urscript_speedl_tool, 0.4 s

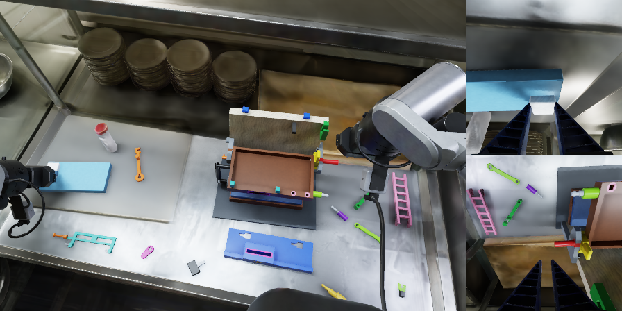R 271 633 375, 3 98 20, -99 1 13, 16. L -525 821 428, 1 88 48, -100 0 3, 34. Camera 851, 0 86 51, 100 0 0

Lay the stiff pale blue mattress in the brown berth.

speedl(in_tool([0.000, 0.001, 0.000, 0.00, 0.00, 0.00]), a=5) # right
rq_move(218) # right
speedl(in_tool([-0.172, 0.000, -0.324, 0.01, 0.01, 0.00]), a=5) # left
rq_move(255) # left
